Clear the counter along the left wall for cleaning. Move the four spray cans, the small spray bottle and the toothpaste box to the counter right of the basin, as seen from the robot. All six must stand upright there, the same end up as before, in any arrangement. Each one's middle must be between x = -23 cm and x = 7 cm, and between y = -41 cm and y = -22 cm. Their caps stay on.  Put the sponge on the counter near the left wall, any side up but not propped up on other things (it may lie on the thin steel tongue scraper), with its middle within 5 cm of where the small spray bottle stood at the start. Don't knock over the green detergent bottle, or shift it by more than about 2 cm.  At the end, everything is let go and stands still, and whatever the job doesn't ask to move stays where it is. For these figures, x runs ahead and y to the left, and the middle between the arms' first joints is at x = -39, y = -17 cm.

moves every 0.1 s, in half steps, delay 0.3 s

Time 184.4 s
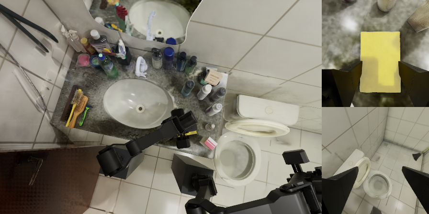C579 R627665223573566518525499403086 L528733266538592507516501401060

L490440500
L489440498
L491456497
L493472497
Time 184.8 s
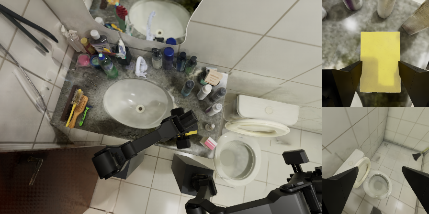C579 R627665223573566518525499403086 L527725266537593507516501401060

L498488500
L500496500
hold
hold
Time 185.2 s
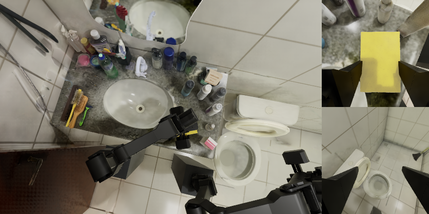C579 R627665223573566518525499403086 L526717266537593507516501401060

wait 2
L493496505502496500500
L488496510502490500500
L472492525500476500500
L458488536498466500500
L439482548500454498500
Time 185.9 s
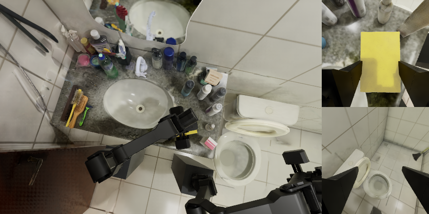C579 R627665223573566518525499403086 L525716266537592508517501402060

L426484552500446498500
L417484556500442498500
L410484555498442498500
L403486550498442500500
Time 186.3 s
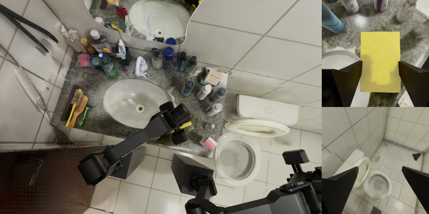C579 R627665223573566518525499403086 L516714274535592517542501409060

L399486547500444500500
L392490544500444500500
L390492542500444498500
L385494537500444498500
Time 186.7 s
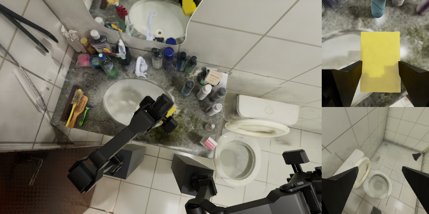C579 R627665223573566518525499403086 L497710285526592529575500433060

L382496533500446500500
L377498528498448500500
L375498527498450500500
L374500525500450500500
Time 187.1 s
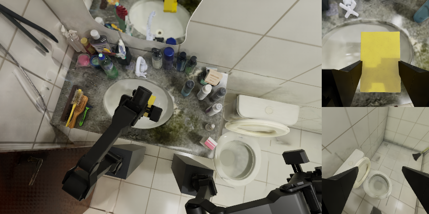C579 R627665223573566518525499403086 L475708294513592537594500467060

L374500525500448500500
L377498526500448500500
L379498530500446500500
L386498531500446500500
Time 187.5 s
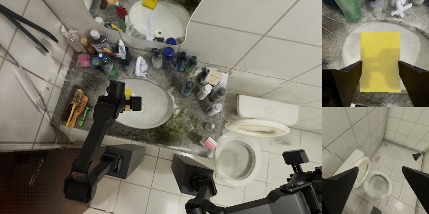C579 R627665223573566518525499403086 L450708299499592539600500502060

L386498531502444500500
L392496534502444498500
L397496537500444498500
L408496543500442498500
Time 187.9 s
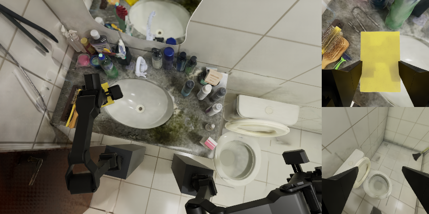C579 R627665223573566518525499403086 L426708306485592536592500539060

L415498546502440498500
L427504556502440498500
L434510565502440498500
L450520574502442498500
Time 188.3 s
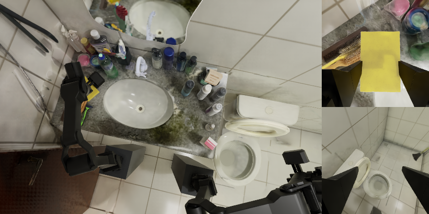C579 R627665223573566518525499403086 L406708314473592527569499572060

L460526580502442498500
L473528578502452500500
L482526568502460500500
L485530553500472500500
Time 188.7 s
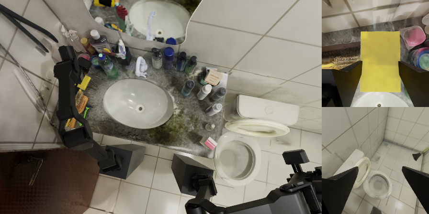C579 R627665223573566518525499403086 L394712327465593514534498594060

L485534541500478498500
L478544526500488500500
L474552515500494500500
L477548506
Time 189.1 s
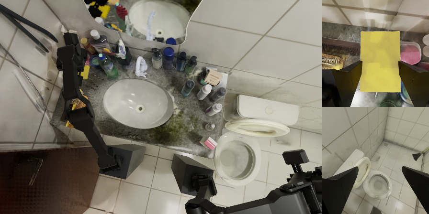C579 R627665223573566518525499403086 L390718340462592505509498600060

L482540503
L492528501
L498522500
L500512500500500500519
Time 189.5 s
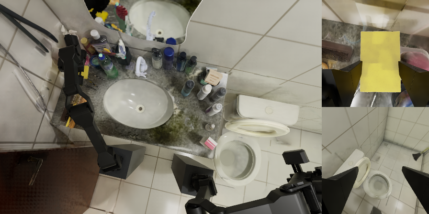C579 R627665223573566518525499403086 L385728342462592503505498600060

L500504500500500500519
L502500500500500500509
hold
hold
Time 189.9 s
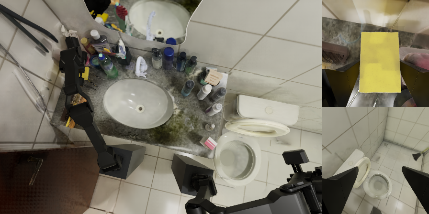C579 R627665223573566518525499403086 L385731343462592503505498600069

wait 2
L504490499
L508482499
L513456492500504500500
L518438485500508500500
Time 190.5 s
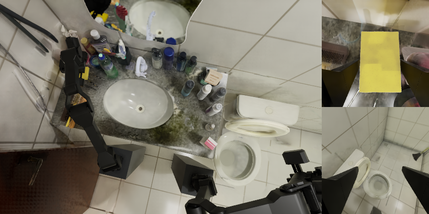C579 R627665223573566518525499403086 L385731343462592503505498600077

L512420467500518502500
L508416454498528502500
L505414446498532502500
L505416446498532502500
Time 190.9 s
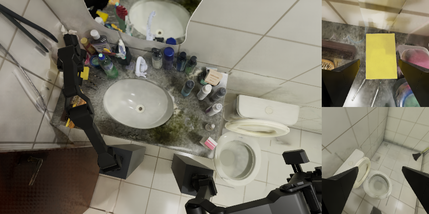C579 R627665223573566518525499403086 L387721340462592505509498600077

L504432457498526500500
L504444465498522500500
L502464477500514500500
L502476487502508500500
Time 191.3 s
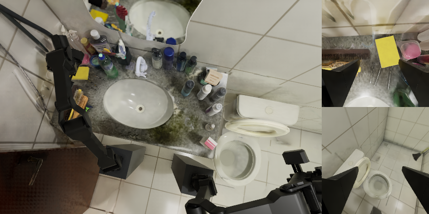C579 R627665223573566518525499403086 L388704331463592512530499595077

L501492494
hold
hold
hold
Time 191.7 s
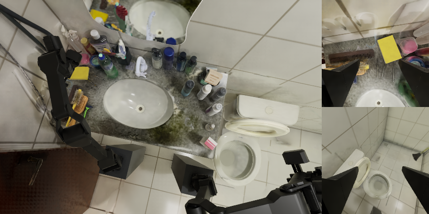C579 R627665223573566518525499403086 L389697327465592516538499593077

hold
hold
hold
hold
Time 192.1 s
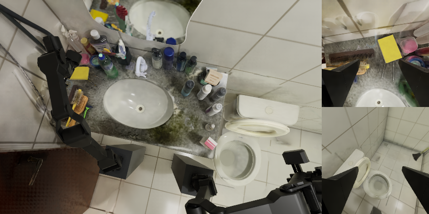C579 R627665223573566518525499403086 L389697327465592516538499593077

hold
hold
hold
hold
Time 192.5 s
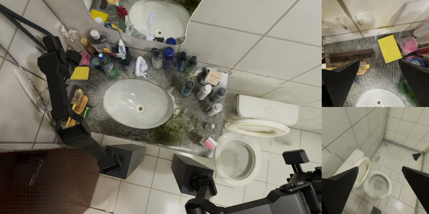C579 R627665223573566518525499403086 L389697327465592516538499593077

hold
hold
hold
hold
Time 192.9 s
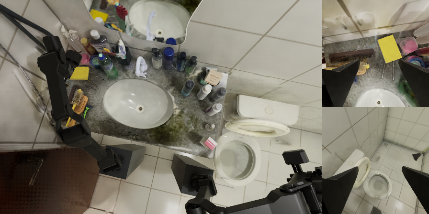C579 R627665223573566518525499403086 L389697327465592516538499593077

hold
hold
hold
hold
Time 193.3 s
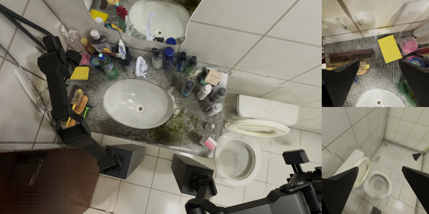C579 R627665223573566518525499403086 L389697327465592516538499593077

done
